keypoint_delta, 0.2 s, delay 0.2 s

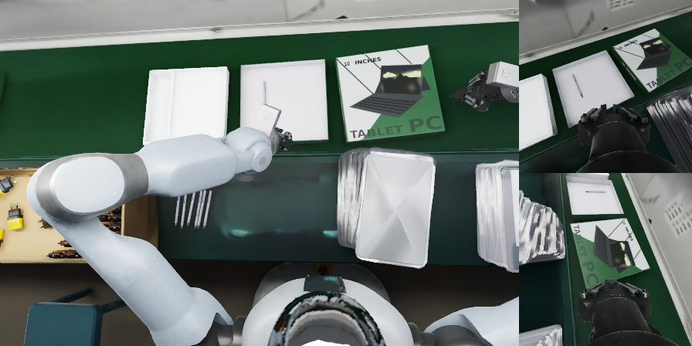R 357 1051 437, -36 89 27, 22 -20 95, 0. L -82 1051 360, 19 89 42, 90 1 -43, 18. Camera 1192, -14 96 23, 99 14 0

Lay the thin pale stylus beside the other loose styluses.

R508539536502499505503498505 L482522526493501508480502500
